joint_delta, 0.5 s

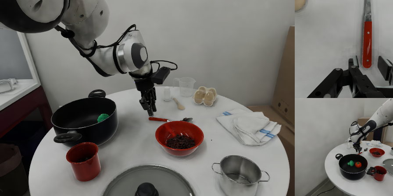R joints -3 70 8 -62 -25 131 -83, 764 -8 39, 5 -19 -98, -99 -17 -1, 39. Camera 148 -364 453, 77 47 -44, 49 -87 -7

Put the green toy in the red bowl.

R512349491308544557746507
